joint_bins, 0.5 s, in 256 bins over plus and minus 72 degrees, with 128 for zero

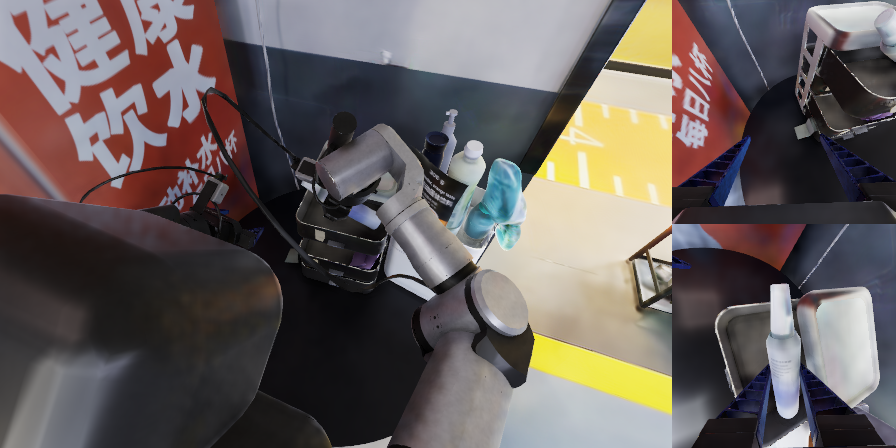R joints -83 -30 46 -77 -60 81 -118, 537 18 289, 38 33 -86, 92 -11 36, 39. L joints -7 9 8 -137 14 83 92, 439 228 239, 81 -10 -58, -13 -99 0, 103. Camera 55 -162 895, 56 22 -80, 37 -93 0

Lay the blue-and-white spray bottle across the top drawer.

116 141 136 153 129 136 117 37 128 128 128 128 128 128 128 255
